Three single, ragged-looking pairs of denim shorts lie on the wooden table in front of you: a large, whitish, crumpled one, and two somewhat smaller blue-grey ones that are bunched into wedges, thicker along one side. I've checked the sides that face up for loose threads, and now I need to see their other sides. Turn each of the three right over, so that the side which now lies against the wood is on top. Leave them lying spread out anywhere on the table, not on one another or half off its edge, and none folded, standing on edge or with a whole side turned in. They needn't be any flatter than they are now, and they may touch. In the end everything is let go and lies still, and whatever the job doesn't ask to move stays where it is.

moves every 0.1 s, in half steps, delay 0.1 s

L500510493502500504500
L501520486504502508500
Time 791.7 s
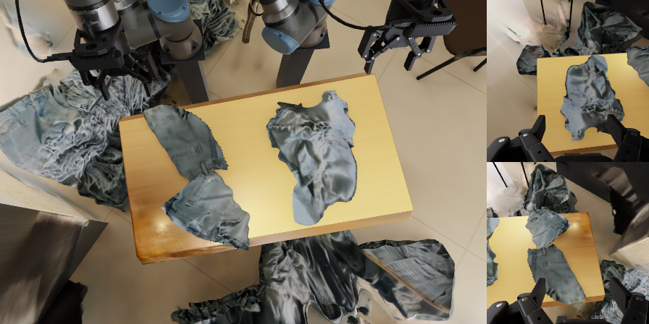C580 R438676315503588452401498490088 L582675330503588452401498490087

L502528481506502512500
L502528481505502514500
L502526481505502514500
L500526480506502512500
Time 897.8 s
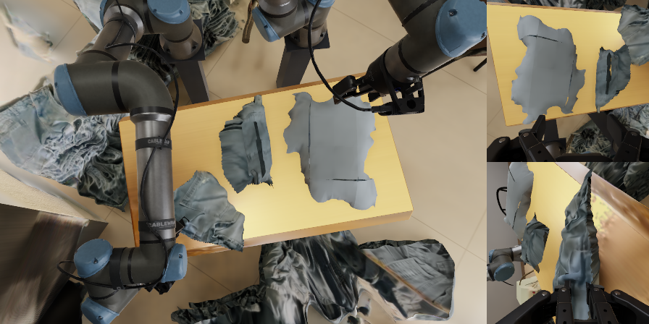C580 R460741247548565559459576450020 L565685319480598497403479486087

R490494497496498502490
R491496498
R491496495
R492492497498500503490
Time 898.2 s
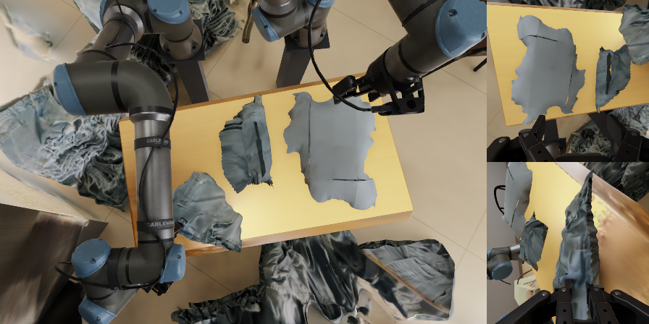C580 R458740247547566559459575448020 L565685319480598497403479486087

R491494495
R491498498
R492494497497498500490
R491494498
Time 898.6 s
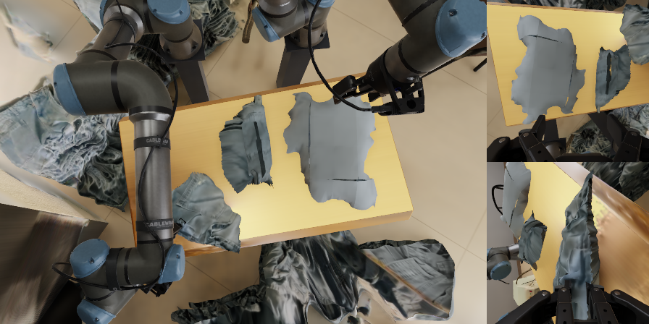C580 R457740246546567558458574448020 L565685319480598497403479486087

R491496498496498502490
R491496498
R492496497
R492492497
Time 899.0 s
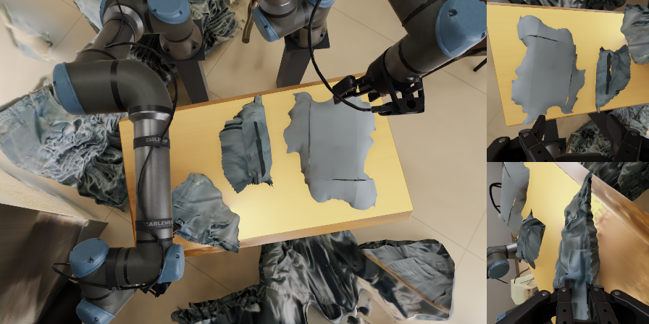C580 R457740246545568558458573446020 L565685319480598497403479486087

R491496498497498500490
R491498498
R494498498
R497496498
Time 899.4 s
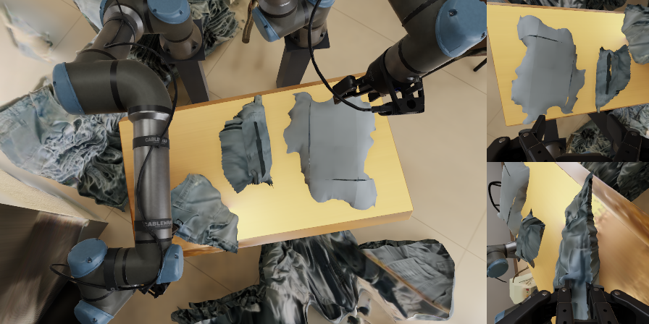C580 R456739245544569558458573445020 L565685319480598497403479486087

hold
hold
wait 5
R496486499494496505490
R488472499487490510490
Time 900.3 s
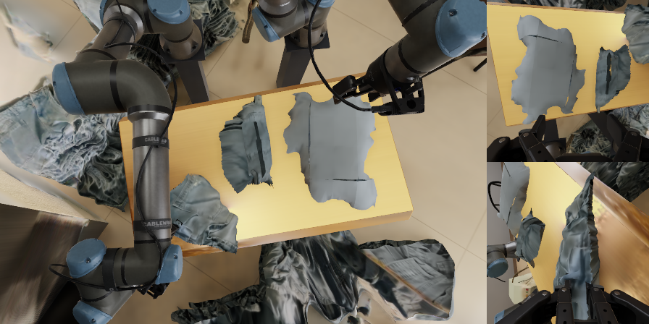C580 R455739245544569557458572445020 L565685319480598497403479486087

R487458497480486513490
R487456497480486513490
R485458496480484513490
R484460495480484513490
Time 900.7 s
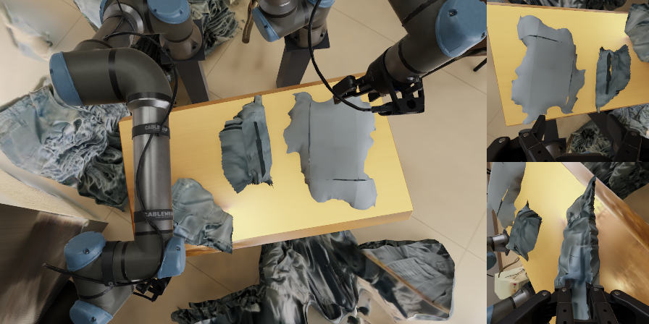C580 R452732245533579552458561433020 L565685319480598497403479486087

R480462493480480510490
R478462493480480510490
R473466492481476508490
R473466492481476508490
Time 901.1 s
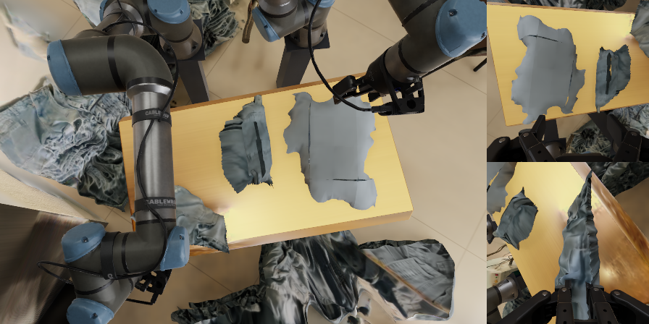C580 R448727243523586546463551423020 L565685319480598497403479486087

R472470491481474505490
R471470488481474505490
R471470488482474507490
R471470488482474507490
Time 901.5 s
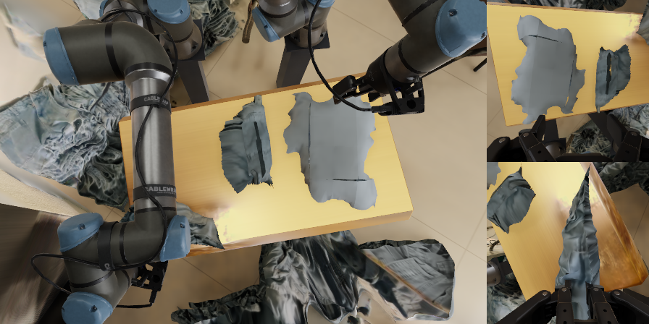C580 R443722241512591539474541412020 L565685319480598497403479486087

R482478494489484504490
R492488497494492501490
R502496501
hold
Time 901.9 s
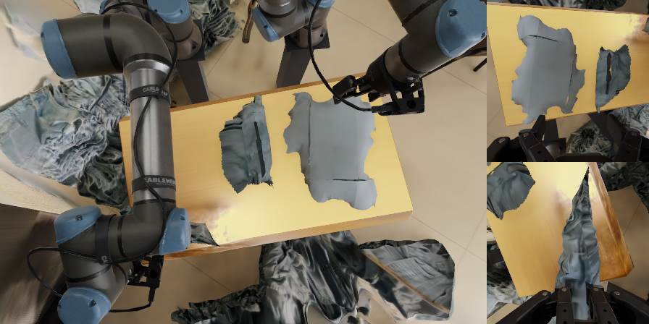C580 R439719240507594534481535408020 L565685319480598497403479486087

hold
R503496500
R503496500
hold
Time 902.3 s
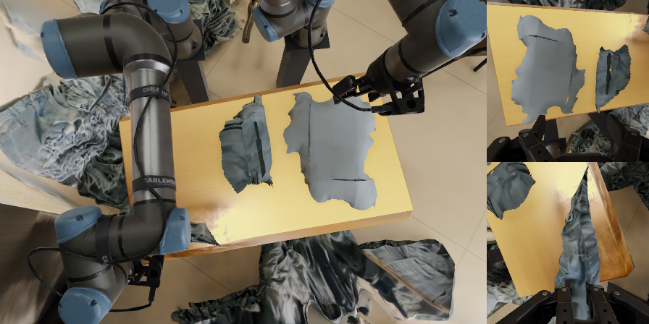C580 R439719240507594534481535408019 L565685319480598497403479486087

hold
hold
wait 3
R498494493494500501490
R495488486489500501490
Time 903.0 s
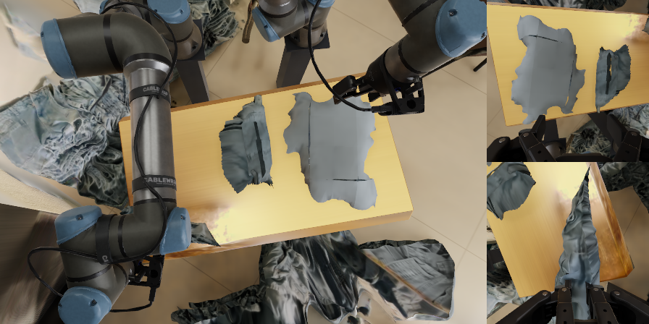C580 R440719240507594534481534408019 L565685319480598497403479486087

R492484481485500503490
R489484481485500503490
R489484481481500505490
R491484483478500506490
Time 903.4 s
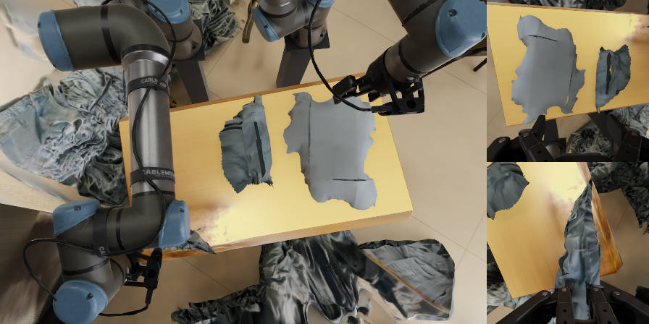C580 R438716237505597524481524405019 L565685319480598497403479486087

R495496496475502506490
R500506510474500505490
R503516522475500506490
R503514525478500506490
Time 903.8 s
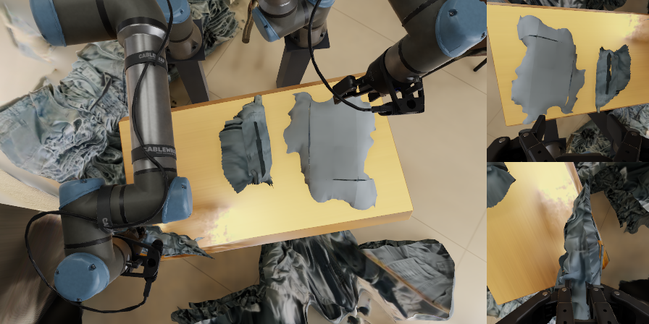C580 R438716237502599510480510403019 L565685319480598497403479486087

R502512517485500503490
R503508520486500502490
R504508521485500503490
R505508529482500504490
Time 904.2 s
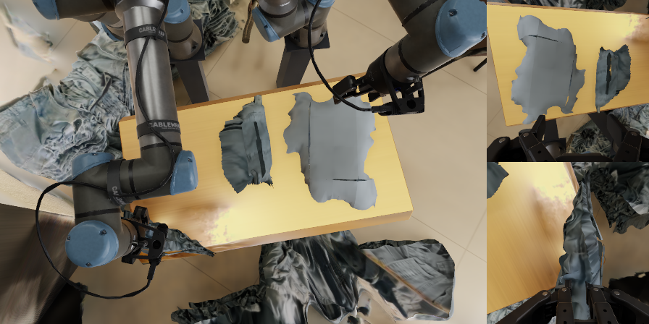C580 R439718242500600498480498402019 L565685319480598497403479486087

R505506529481500505490
R505506529481500505490
R505506529481500505490
R503506520488500503490
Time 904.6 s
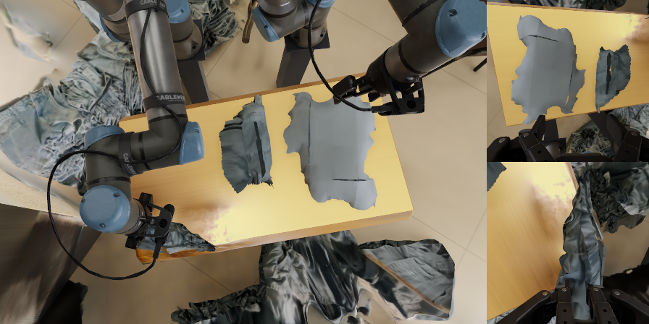C580 R440719246497599488480487403019 L565685319480598497403479486087

R503506520488500503490
R504508521485500503490
R505510529479500504490
R504506521485500503490
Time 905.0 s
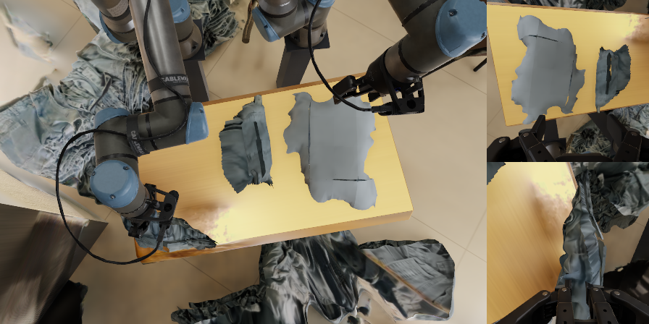C580 R441720250495598478480478404019 L565685319480598497403479486087

R503508520486500502490
R504510521485500503490
R504514528482500504490
R504512524482500504490
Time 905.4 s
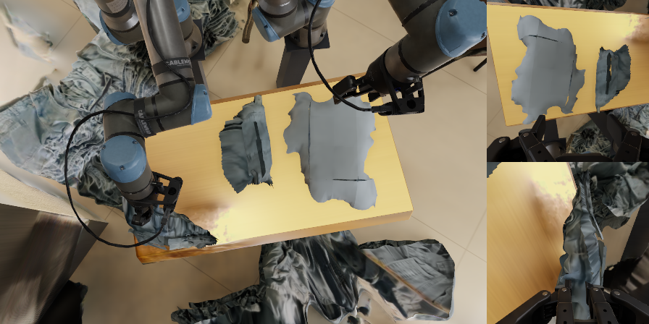C580 R442722255493594467481467408019 L565685319480598497403479486087

R503512522485500503490
R503510520485500503490
R504510518486500505490
R503508515488500503490
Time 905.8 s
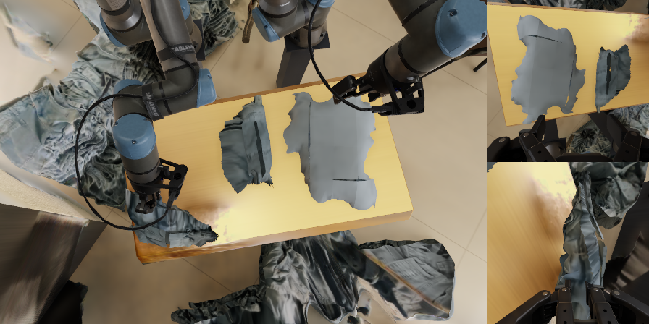C580 R442723259492591459482459411019 L565685319480598497403479486087

R503508515490500503490
R500506513490500503490
R500506510492500501490
R501506508493500502490
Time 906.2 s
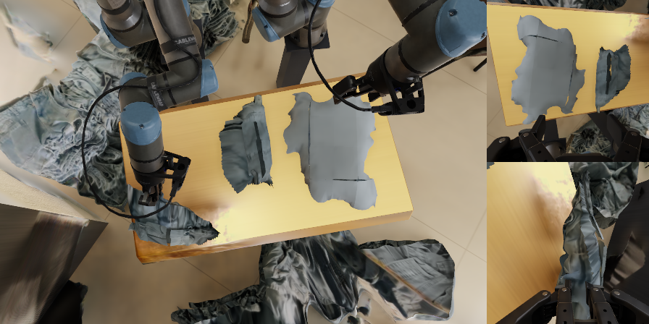C580 R443725261491588453483452414019 L565685319480598497403479486087

R501506508494502501490
R501506508493500502490
R500504507494500501490
R500504507494500501490
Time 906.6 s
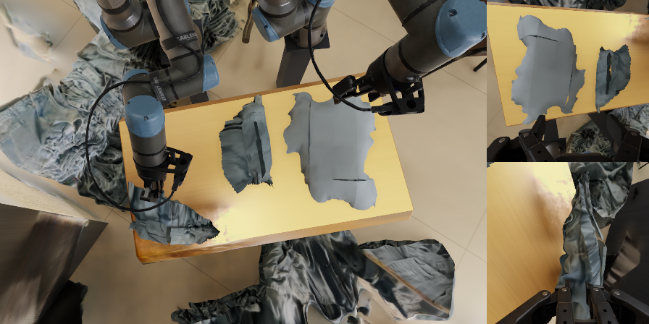C580 R443725263490586449483448416019 L565685319480598497403479486087

R501504506496500502490
R501504506494500501490
R501504506
R501504506496500502490
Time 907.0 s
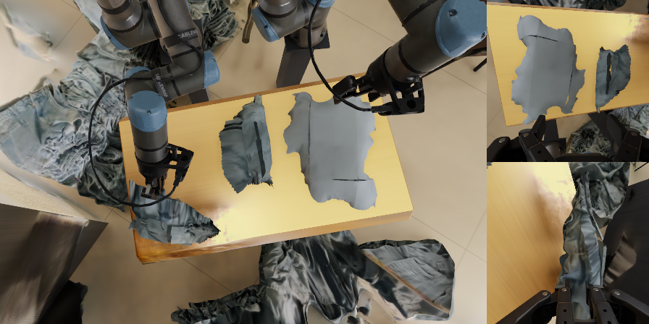C580 R443726264490584447483446418019 L565685319480598497403479486087

R501504506
R500504503496500502490
R499502504
R499504504494502501490
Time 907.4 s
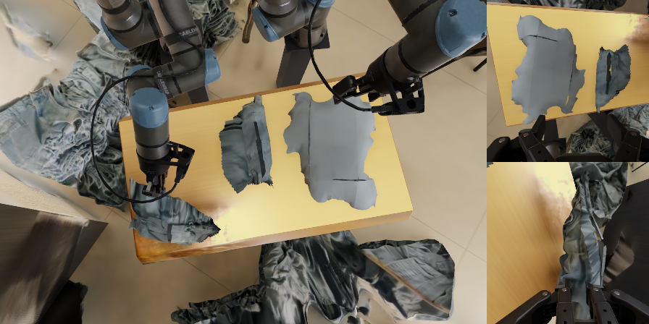C580 R444726265489583445484444419019 L565685319480598497403479486087

R499502504
R499504504
R500502503497500500490
R501504506
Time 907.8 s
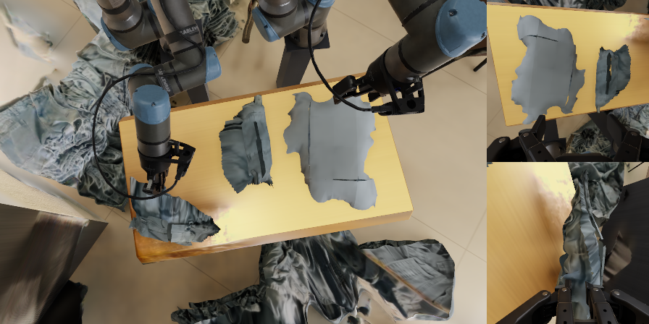C580 R444727266489582444483443420019 L565685319480598497403479486087

R500504503
hold
hold
hold
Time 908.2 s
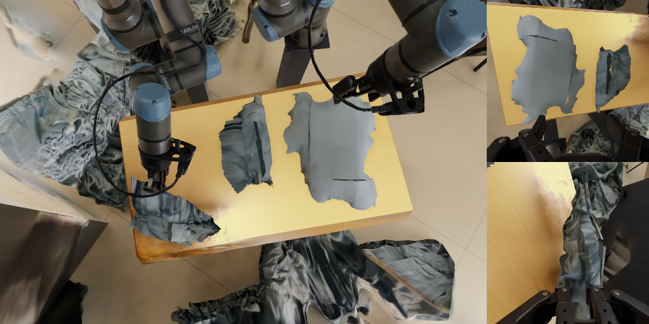C580 R444727266489581443483442420019 L565685319480598497403479486087

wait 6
R501506511493500502490
R504510521488500503490
R505512526485500503490
R504510524486500502490
R506512525486500502490
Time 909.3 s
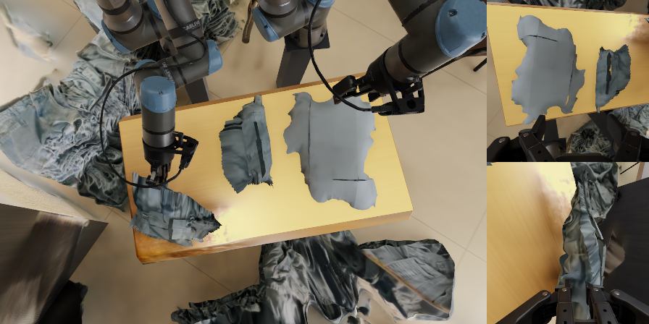C580 R444729270487577438484437424019 L565685319480598497403479486087

R506512525488500503490
R506512525488500503490
R506512525486500502490
R506512525486500502490
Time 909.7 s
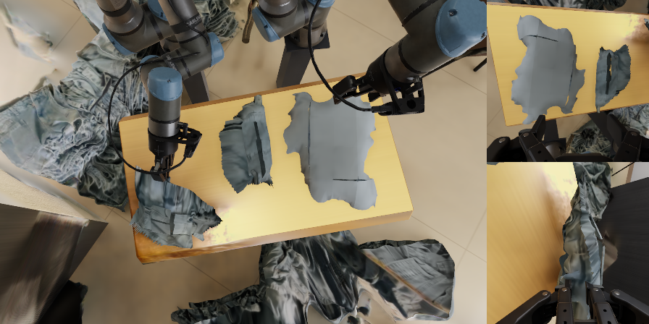C580 R445732274486572432485431430019 L565685319480598497403479486087

R506512522486500502490
R504512518488500503490
R505514516488500503490
R505512514490500503490
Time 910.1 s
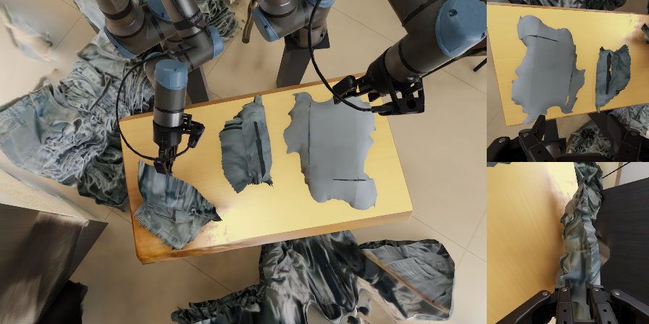C580 R446734278484565426487424436019 L565685319480598497403479486087

R503512512492500501490
R501512511492500501490
R501512511493500502490
R503510510493500502490
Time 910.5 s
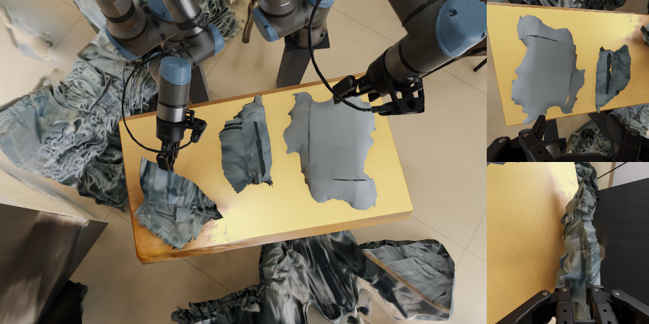C580 R447736280484561423487421440019 L565685319480598497403479486087

R501508508494500501490
R502508507494500501490
R501506506
R502506504496500502490
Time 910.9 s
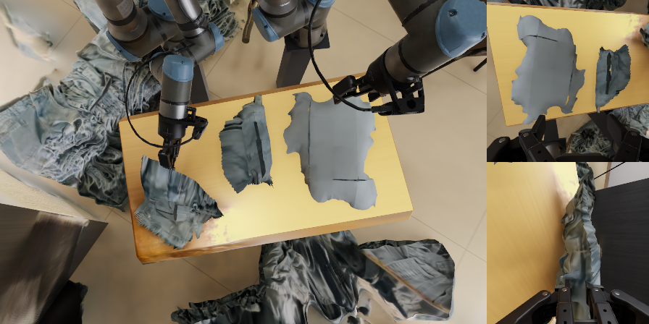C580 R447738282483558420488419443019 L565685319480598497403479486087

R502506504494500501490
R502506504
R501506506
R502504504497500500490
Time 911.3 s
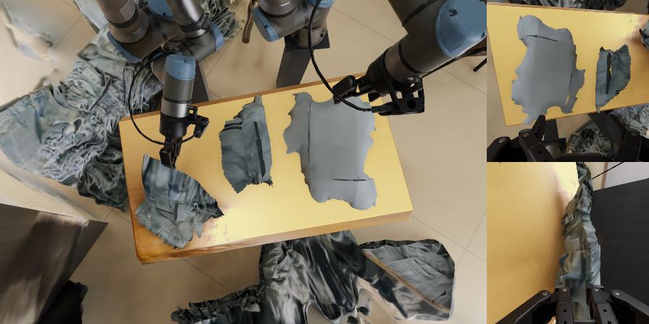C580 R447739283483556419488417445019 L565685319480598497403479486087

R502504504
R502504504
R500504503497500500490
R500504503
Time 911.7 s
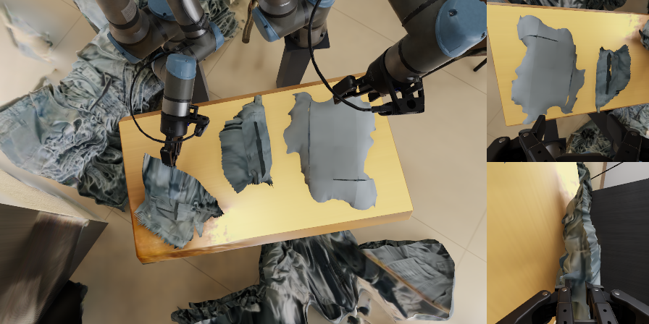C580 R447740283483555418489416446019 L565685319480598497403479486087

R500504503496500502490
R502504504
R502504504497500500490
R500502503
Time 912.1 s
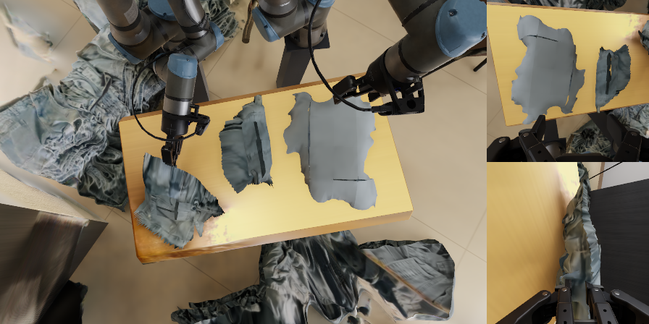C580 R447741284483553417489415448019 L565685319480598497403479486087

R500504503497500500490
R500502503
hold
hold
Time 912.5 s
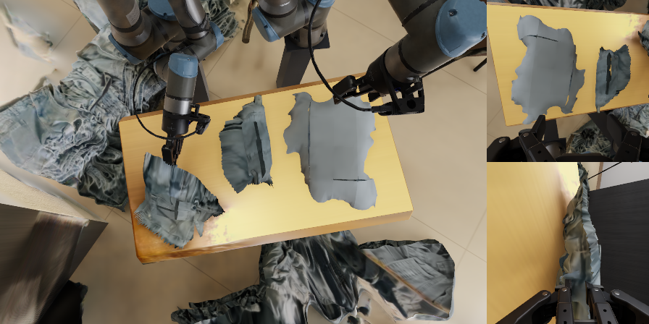C580 R447741284482552417489415449019 L565685319480598497403479486087

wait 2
R502510504497500500490
R503522510494500501490
R503522510
R502522507
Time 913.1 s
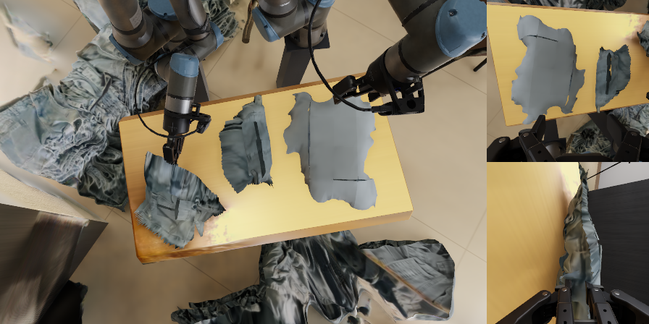C580 R448743286482550415490414451019 L565685319480598497403479486087

R501522506
R502520507500498500515
R501510508502500501515
R501502511506500499526
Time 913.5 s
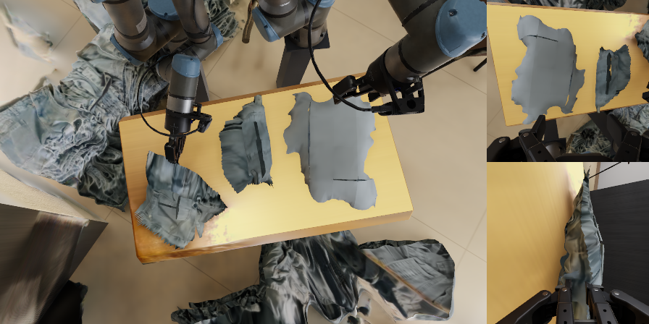C580 R448746287483550415490413451022 L565685319480598497403479486087

R503500515508500499519
R504496524514500495515
R505494529518500496507
R507492533519500495500
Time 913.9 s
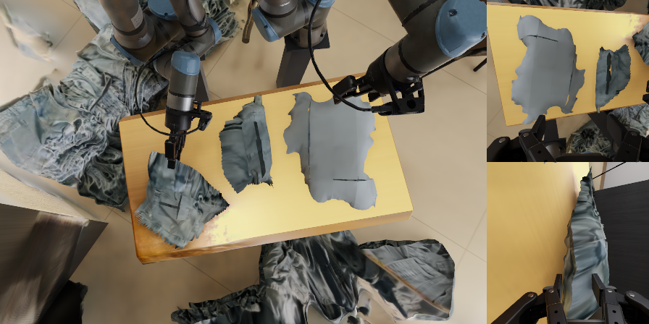C580 R448746290483555418489417446047 L565685319480598497403479486087

R507494523515498497500
R509484527521500496500
R509474535529500495500
R507452540536504490506
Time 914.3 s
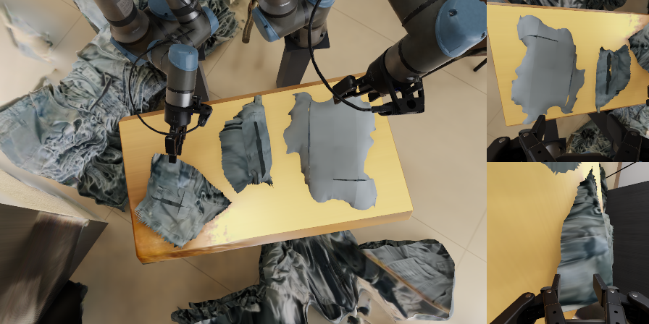C580 R450745295484566426488424436049 L565685319480598497403479486087

R502446537537506488506
R498426526535512487513
R493416520533516487507
R489406514530520488513
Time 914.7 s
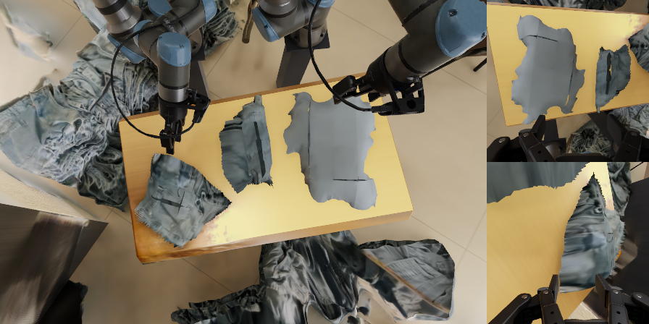C580 R450734301486581444479442421059 L565685319480598497403479486087

R487406513530520488507
R487406513530520488513
R487406513531520486507
R489406514533522487513
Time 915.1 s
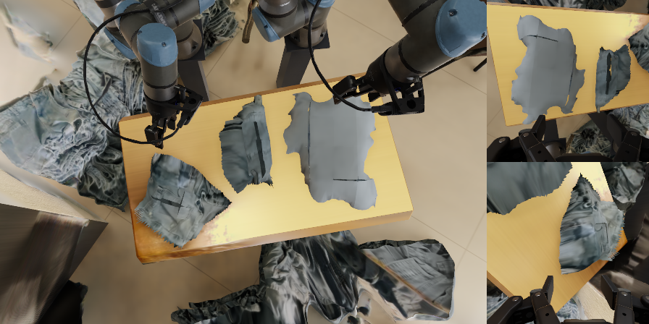C580 R448715304487592464464462415075 L565685319480598497403479486087

R490404513533522487507
R490406513531520489513
R489406511530520488507
R492442507519512492507
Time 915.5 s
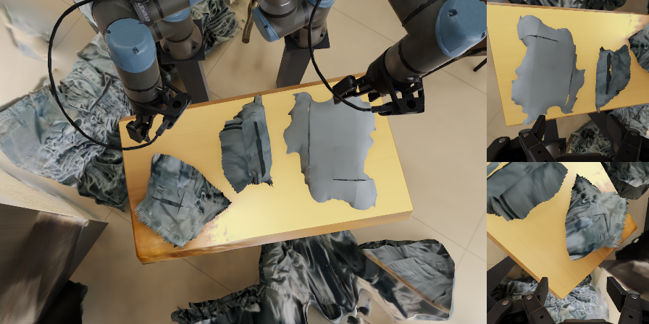C580 R446700306491598482452480415085 L565685319480598497403479486087

R498474503508506496500
hold
hold
hold
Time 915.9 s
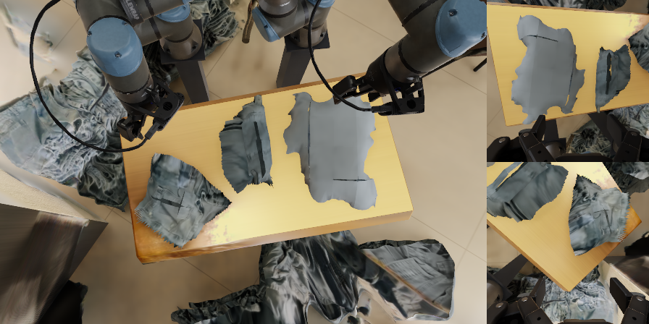C580 R445694307493599488448486416088 L565685319480598497403479486087

hold
hold
hold
hold
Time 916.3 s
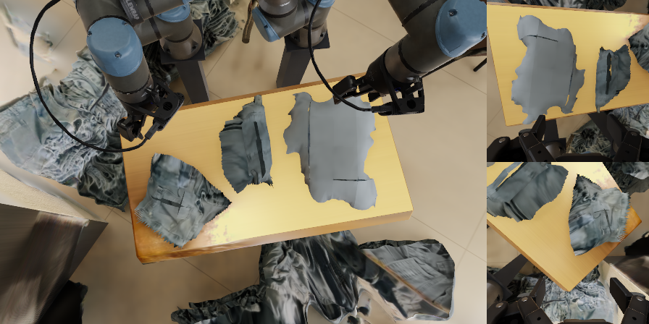C580 R445694307493599488448486416088 L565685319480598497403479486087

hold
hold
hold
hold
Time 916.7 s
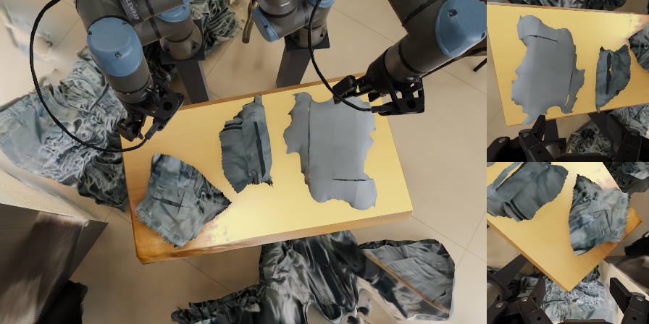C580 R445694307493599488448486416088 L565685319480598497403479486087

hold
hold
hold
hold
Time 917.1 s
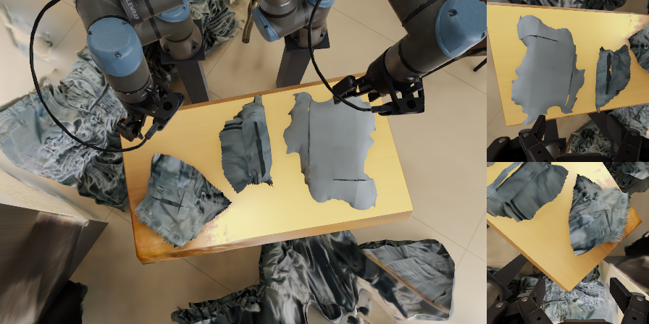C580 R445694307493599488448486416088 L565685319480598497403479486087

done
